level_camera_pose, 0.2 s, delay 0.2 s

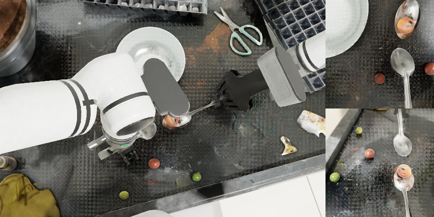R 135 813 184, -64 73 -21, -44 -13 89, 10. L -68 771 84, -10 99 -5, 53 1 -85, 13. Camera 873, 2 98 20, 100 -2 0
R534703296436573479456487589010 L483693271490599495553501415013

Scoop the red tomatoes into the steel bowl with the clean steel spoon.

R533697297435574485465488593000 L482693268490599495553501415000
